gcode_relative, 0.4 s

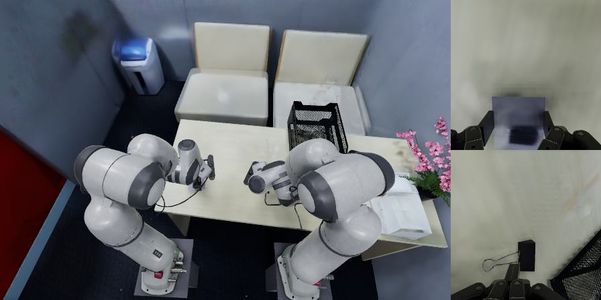R 378 -205 47, 47 -31 -83, 72 -40 56, 2. L 348 170 37, -5 -5 -100, -99 -14 5, 64. Camera -145 -3 1163, 53 4 -85, 4 -100 -2

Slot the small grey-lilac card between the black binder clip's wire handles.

T1 G91 G1 X-6.7 Y4.1 Z-8.0 A-6.6 B-10.9 C0.7 S0.4
T2 G91 G1 X7.7 Y-5.0 Z19.9 A-4.8 B6.0 C9.1 S23.7
